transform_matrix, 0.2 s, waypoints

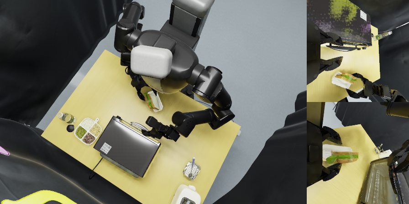R 80 -29 85, 26 76 -60, 76 -54 -36, 76. L 284 52 204, 9 -64 -77, -100 -4 -8, 44. Camera 400 187 1455, -22 -13 -97, -53 85 0
right matrix: 0.593 0.763 0.258 0.080 0.363 -0.540 0.760 -0.029 0.719 -0.357 -0.597 0.085; gripper: 0.076
left matrix: -0.026 -0.996 0.088 0.284 -0.770 -0.036 -0.637 0.052 0.637 -0.085 -0.766 0.204; gripper: 0.044

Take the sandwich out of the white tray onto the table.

right matrix: 0.588 0.764 0.264 0.082 0.362 -0.541 0.759 -0.028 0.723 -0.351 -0.595 0.083; gripper: 0.036
left matrix: -0.054 -0.991 0.121 0.265 -0.769 -0.036 -0.639 0.052 0.637 -0.127 -0.760 0.196
